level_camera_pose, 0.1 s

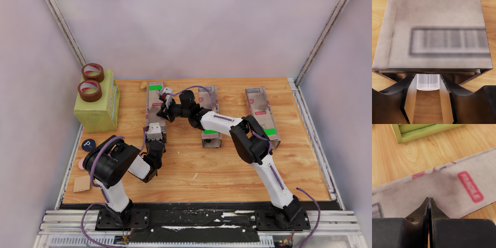R -143 841 617, -91 26 31, 31 -2 95, 0. L -156 914 521, -10 33 94, 99 1 10, 28. Camera 951, -2 83 55, 100 2 0
R464710404409526531531498595000 L461728380490533594599501510028

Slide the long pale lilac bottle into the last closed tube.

R465715403410531530531501595000 L462729384493527596600500507000
